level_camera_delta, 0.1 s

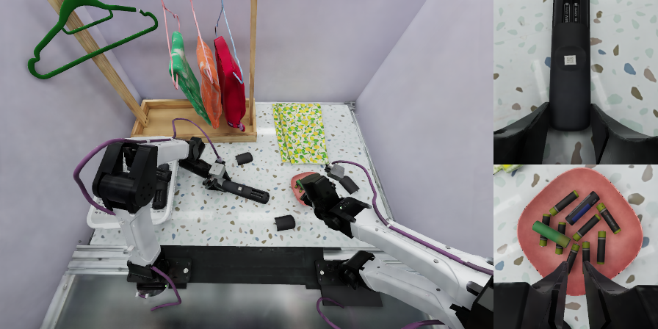R 242 646 225, 21 71 67, 91 11 -41, 16. L -79 683 274, 85 44 -28, -31 -1 -95, 46. Camera 703, 0 88 47, 100 0 0

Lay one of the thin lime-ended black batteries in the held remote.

R500508497497498498499 L500500500500500500454
